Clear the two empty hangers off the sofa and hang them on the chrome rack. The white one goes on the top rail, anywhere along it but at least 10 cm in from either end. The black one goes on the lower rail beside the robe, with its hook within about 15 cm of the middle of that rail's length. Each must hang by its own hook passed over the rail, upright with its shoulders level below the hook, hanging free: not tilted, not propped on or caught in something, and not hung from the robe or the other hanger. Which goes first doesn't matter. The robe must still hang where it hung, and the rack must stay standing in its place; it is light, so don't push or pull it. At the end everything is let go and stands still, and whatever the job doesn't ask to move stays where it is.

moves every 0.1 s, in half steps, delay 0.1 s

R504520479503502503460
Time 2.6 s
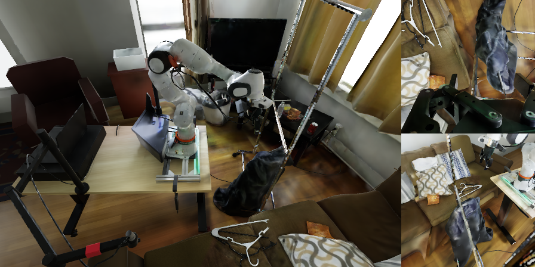C542 R581683460517598488507511599084e456584485

R509540457508504508460
R513546449508504509460
R519556437508504509461
R524558431508504509470
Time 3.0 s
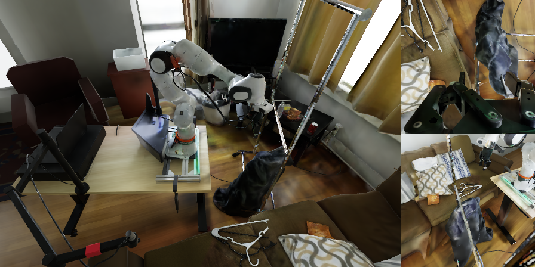C542 R580688456514599490509509599057e460583484

R528562424510506509480
R526546440509504507489
R526550439507504506500
R525552437507504506500
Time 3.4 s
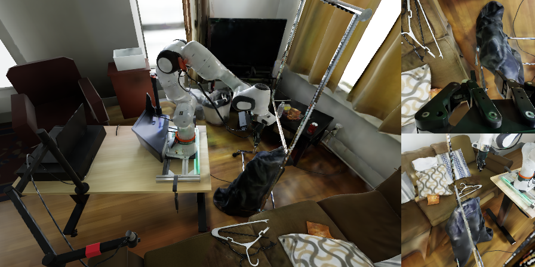C542 R581697447509599493511505599032e470582481

R523560429509504505500
R520546441508504503500
R518550436506504504500
R517554434505504502500
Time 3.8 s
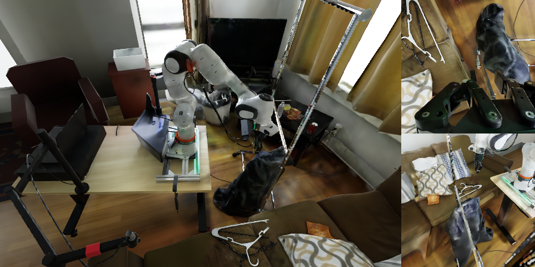C542 R582705440506600497514502599032e480582478

R517562429505504502500
R516550441
R514554437504502500500
R513558435
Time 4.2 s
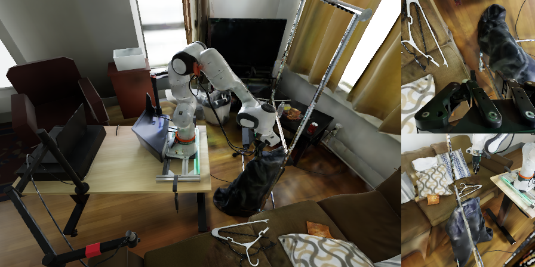C542 R582713432504600499516500599032e490583476

R512566427504502498500
R510552439
R507556436502502499500
R509558435501502497500
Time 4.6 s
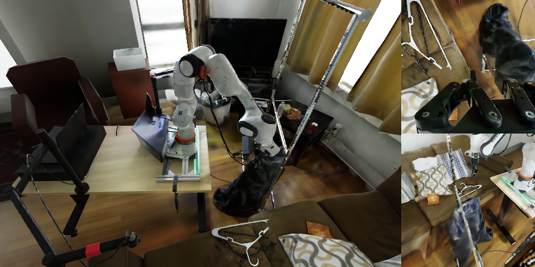C542 R582721424504600501517499598032e499585473

R506566428503504497500
R506552439
R502558436500502496500
R502562436499502494500
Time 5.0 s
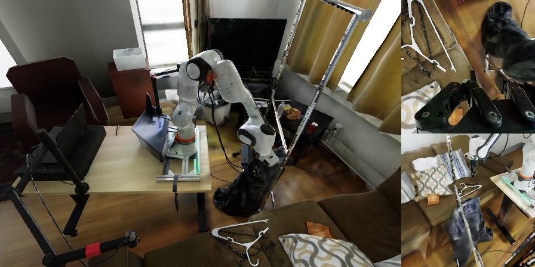C542 R581730417504600502520497598032e507588470

R500570430499502492500
R502554445
R501558443498500494500
R501562443499500492500
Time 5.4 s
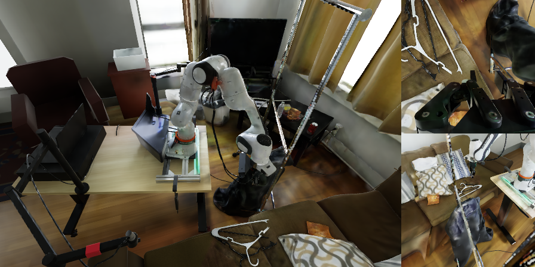C542 R579739409506600501521497598032e514592465

R498570435497500488500
R500556445498500490500
R494560441498500490500
R496562441498500490500
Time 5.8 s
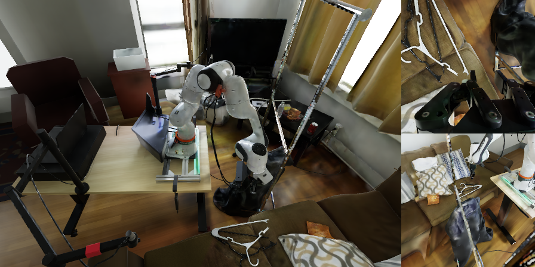C542 R576748402510600501522497598032e519597459

R495570434497502488500
R498556446496502491500
R497560443495502489500
R499564442495500489500
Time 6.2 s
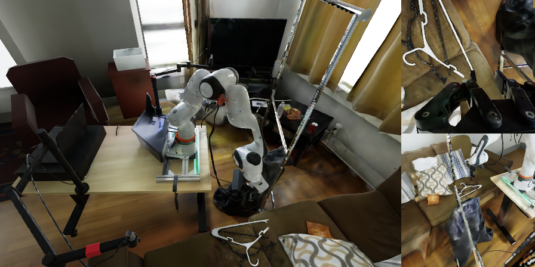C542 R574756395513599499523497597032e522603451

R496572436496500486500
R498558444497500488500
R494562441497502488500
R494564437494502487500
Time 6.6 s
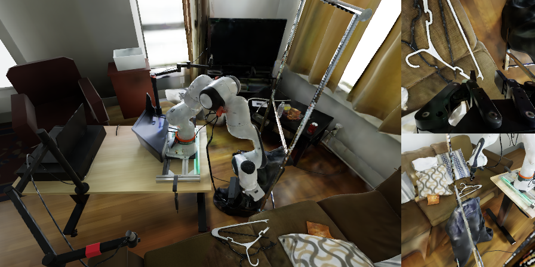C542 R571765389517598498523498597032e523609442

R495570433494502487500
R498556444495502489500
R496560441495502489500
R497564438494502487500
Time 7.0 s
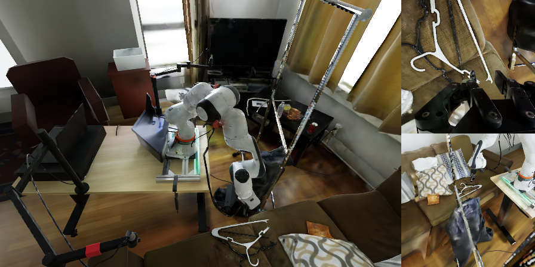C542 R568774382521598497524498597032e520617431

R495572433494502485500
R497558443497504488500
R493562440497504488500
R494564435494502487500
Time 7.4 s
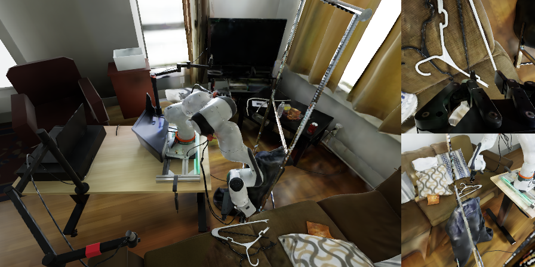C542 R566783376525597496525498597032e515626421

R494570431492502486500
R497558443493502490500
R493562440495502489500
R495560439493500490500
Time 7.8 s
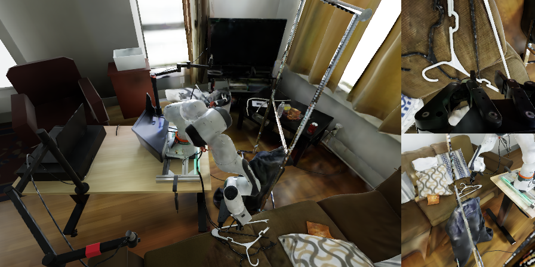C542 R563792369529595494526498596032e509636413

R498556440493500488500
R498552444493500490500
R498542451493500490500
R501534456494500492500
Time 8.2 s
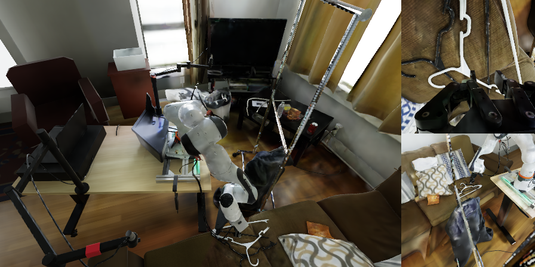C542 R561799364533594493527498596032e504645408

R503526462494500492500
R503522466493500494500
R502518469493500494500
R502518471494500496500
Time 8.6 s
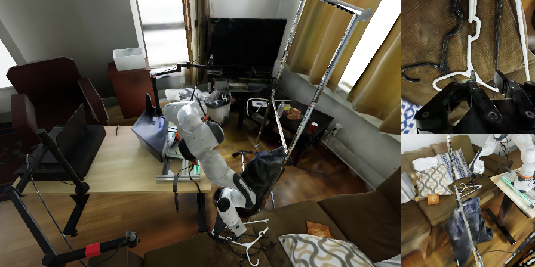C542 R560804360535593492527498596032e501650406

R501516471496498495500
R501516471496498495500
R500512474496498495500
R502508480496498495500
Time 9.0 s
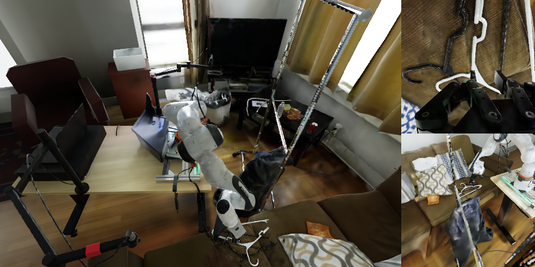C542 R560806358536593491528499596032e500653405

R504504483
R504500485
R503500486
R503498486
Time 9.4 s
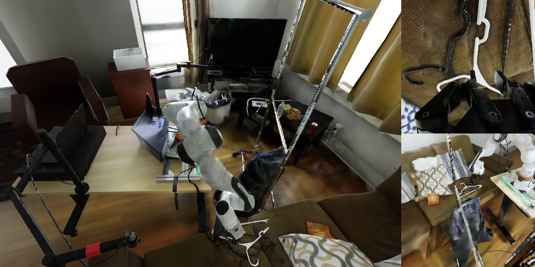C542 R560807357536593491528499596032e499655405

R502500488
R499500492
R500502496
hold
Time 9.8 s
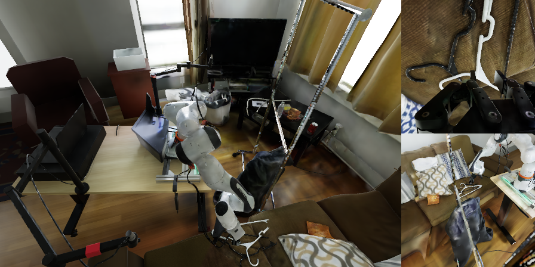C542 R560807356538592490527499596032e498655405

hold
hold
hold
hold
